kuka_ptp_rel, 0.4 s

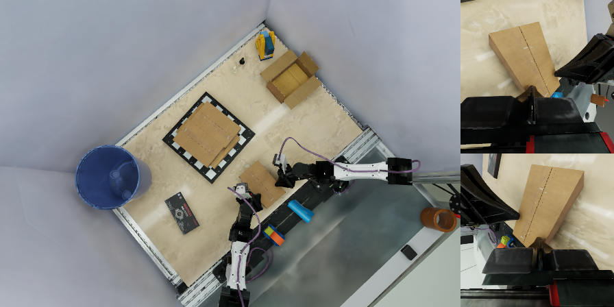R joints 47 53 17 -3 -11 37, 139 -76 74, 37 68 -63, 39 -73 -56, 0. L joints -52 72 25 8 10 -40, 157 22 74, 34 -70 -63, -41 -71 58, 0. Camera 276 84 1353, 8 -7 -99, -66 -75 0

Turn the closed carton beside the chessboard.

R: PTP_REL {A1 5.88, A2 -9.01, A3 -8.06, A4 5.54, A5 7.79, A6 4.18}
L: PTP_REL {A1 12.33, A2 7.60, A3 2.82, A4 5.28, A5 4.20, A6 5.34}
